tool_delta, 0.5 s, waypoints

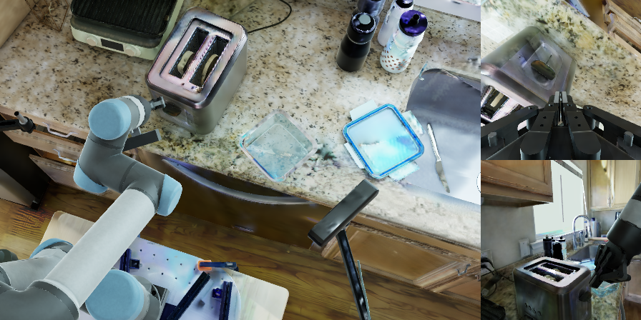R -227 1286 589, 11 86 49, -95 24 -21, 1. Camera 1508, 0 94 33, 100 0 0

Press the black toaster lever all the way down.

R521473545492491535499
